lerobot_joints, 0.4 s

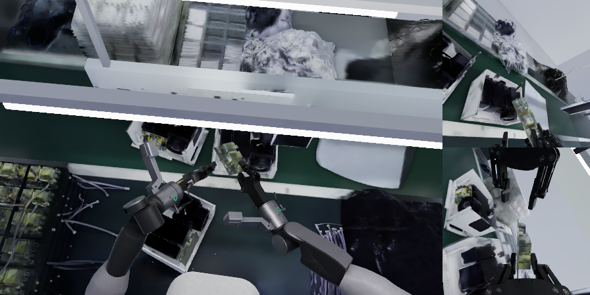R joints 37 51 -75 -109 -10 15 -24, 495 -28 247, 83 56 -1, 24 -33 91, 25. L joints -8 22 13 -125 -104 36 53, 472 72 279, 72 -53 -45, -3 -67 75, 40. Camera 44 12 1291, 44 2 -90, 9 -100 2
{"right_j1.pos": 36.7, "right_j2.pos": 50.8, "right_j3.pos": -74.8, "right_j4.pos": -108.5, "right_j5.pos": -10.0, "right_j6.pos": 15.2, "right_j7.pos": -23.7, "right_grip.pos": 35, "left_j1.pos": -8.3, "left_j2.pos": 21.6, "left_j3.pos": 13.0, "left_j4.pos": -124.8, "left_j5.pos": -103.7, "left_j6.pos": 36.1, "left_j7.pos": 53.2, "left_grip.pos": 57}

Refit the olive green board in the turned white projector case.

{"right_j1.pos": 33.3, "right_j2.pos": 47.2, "right_j3.pos": -76.0, "right_j4.pos": -99.2, "right_j5.pos": -17.0, "right_j6.pos": 4.2, "right_j7.pos": -37.8, "right_grip.pos": 0, "left_j1.pos": -7.6, "left_j2.pos": 18.4, "left_j3.pos": 12.8, "left_j4.pos": -124.5, "left_j5.pos": -105.8, "left_j6.pos": 33.8, "left_j7.pos": 52.1, "left_grip.pos": 58}
